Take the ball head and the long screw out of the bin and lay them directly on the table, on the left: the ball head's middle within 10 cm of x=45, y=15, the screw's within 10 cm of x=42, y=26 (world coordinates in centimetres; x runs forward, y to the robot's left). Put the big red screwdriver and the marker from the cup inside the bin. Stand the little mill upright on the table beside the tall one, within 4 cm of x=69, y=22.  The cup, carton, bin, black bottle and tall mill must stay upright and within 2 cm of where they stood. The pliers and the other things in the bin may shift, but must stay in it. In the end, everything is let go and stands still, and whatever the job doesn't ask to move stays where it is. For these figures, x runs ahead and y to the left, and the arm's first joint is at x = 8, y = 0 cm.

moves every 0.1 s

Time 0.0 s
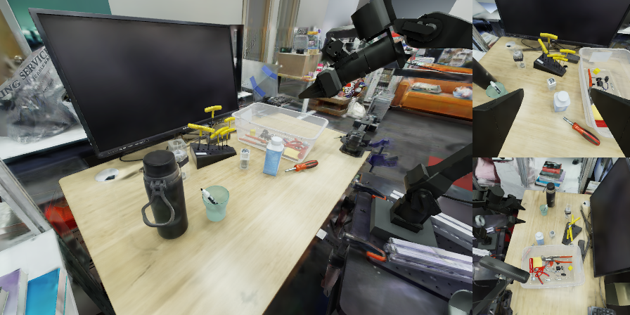C534 R549534388431561540551500586087

R497504502500499499478
R494508504500499498478
R487518508498497495491
R482525511498495492509
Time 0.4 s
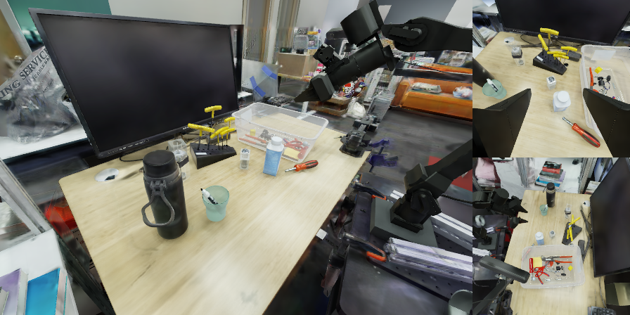C534 R546539390434565537548499588065

R475536516497493489500
R470542520496492488500
R466546522495491488500
R465547522495490488500
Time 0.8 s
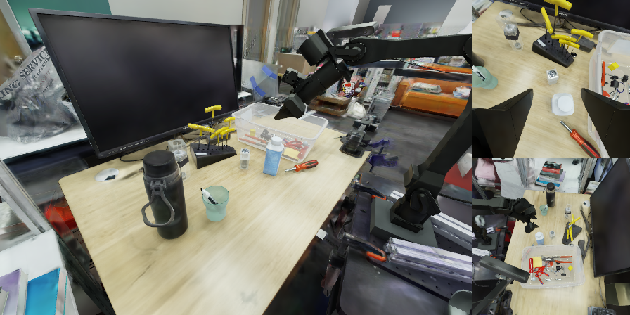C534 R534556398442577526537497593062

R466547522495490488500
R467546521495490489500
R473539516496493493500
R478532512497495495500
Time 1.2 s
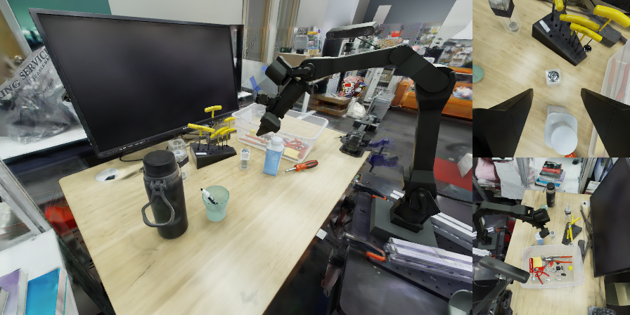C534 R523574405450586514526499597062

R486521507498498498500
R491513504
R496507501
R498502501
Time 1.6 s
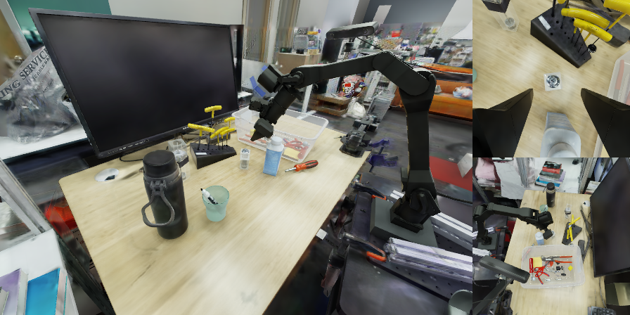C534 R520579406451586513524500597062

hold
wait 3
R498504500
R496509500
R493519501
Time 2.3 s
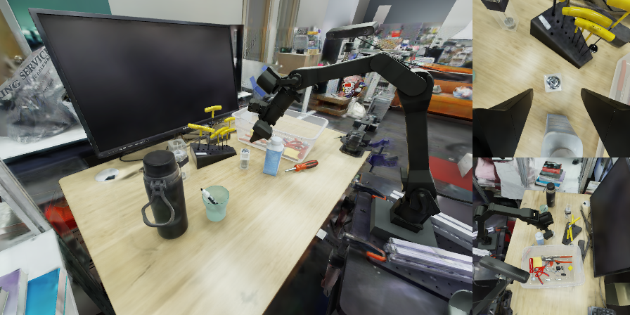C534 R518581407451586513524500597062

R490526501500501500500
R489528503
R488526502500502500500
R489522503
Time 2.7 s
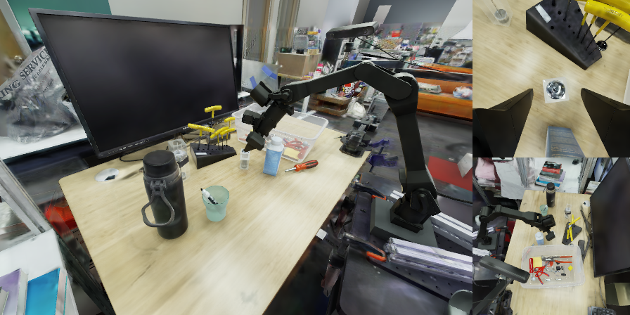C534 R514592407451586513526500597062

R491519503
R493514502
R493510502
R497505501
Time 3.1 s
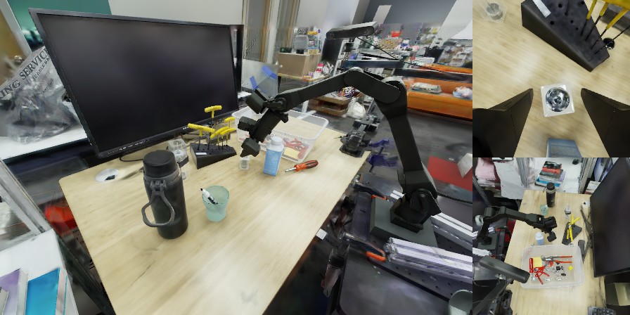C534 R512598408451586514527500596062

R499501501
hold
hold
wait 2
R500499500500500500460
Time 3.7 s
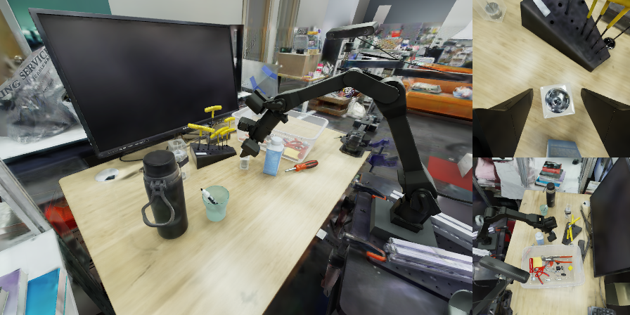C534 R511598408451586514527500596055

R500499500500500500460
R500500500500500500460
R500500500500500500468
R500500500500500500468
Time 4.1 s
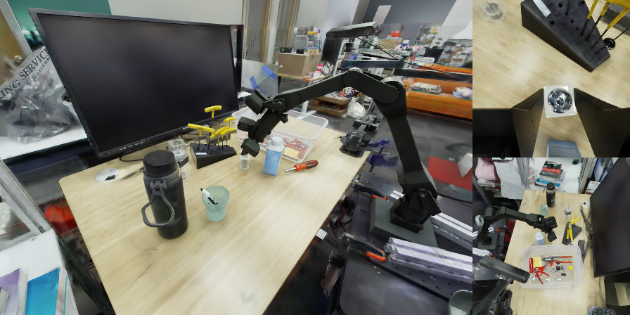C534 R511598408451586514526500596033

R500500500500500500468
R500493500
R500486499
R498482497
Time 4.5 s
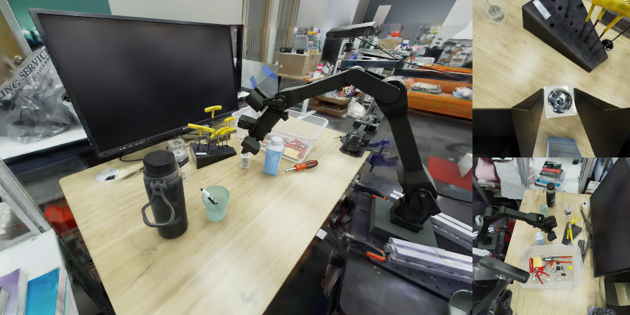C534 R511595408452586514526500596033

R496482496500499501490
R497490497
R499496499
hold
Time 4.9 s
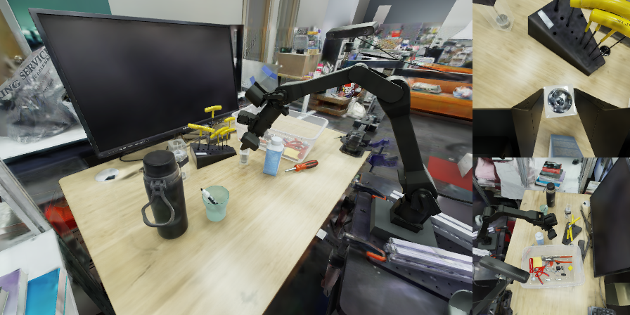C534 R510591407451586513526500597033

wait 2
R497498497501500501490
R494495493501499502490
R486495483502498504490
R479497475503497505490
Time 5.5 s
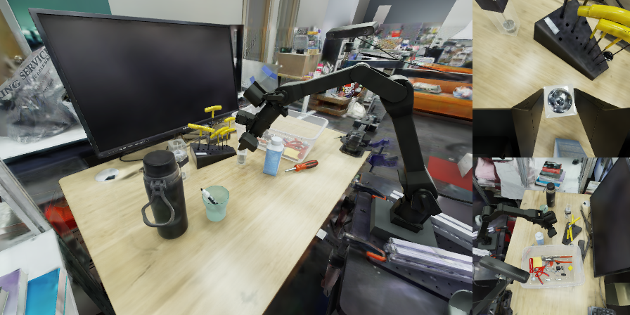C534 R507590402448584514524499597033

R469499464503496508490
R463500458503495509490
R458501456501495508490
R454500456500495506490
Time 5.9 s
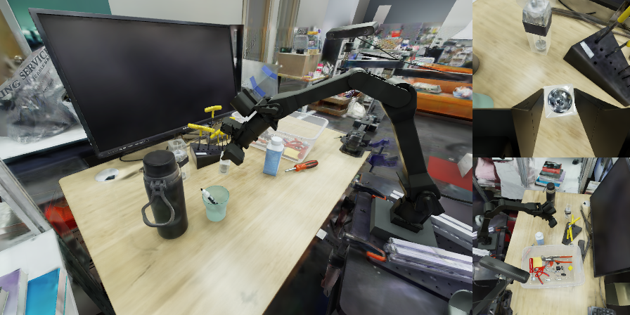C534 R491590385438577512517498599033

R457499466499496500490
R460498475498498496490
R470499486498499495490
R478503491498499495490
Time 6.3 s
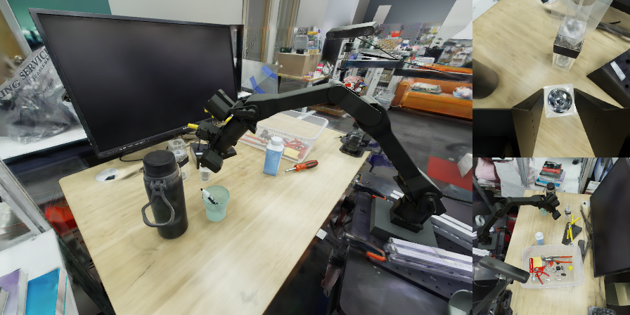C534 R477591376441580509514499599033

R487511495499499496490
R491516497
R495516498
R498512499
